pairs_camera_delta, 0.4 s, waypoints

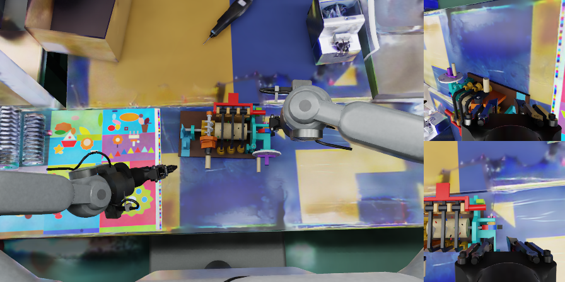R 187 -35 1013, -1 8 100, 100 3 1, 25. L -116 75 1022, 56 -12 82, -81 13 57, 31. Camera 1135, 0 -26 -96

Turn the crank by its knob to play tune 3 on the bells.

R: rotation rx=+0.2 ry=+0.4 rz=-0.3 grip=+2 | L: position x=-4 y=+1 z=-2 rotation rx=-0.3 ry=-0.2 rz=-0.1 grip=+1
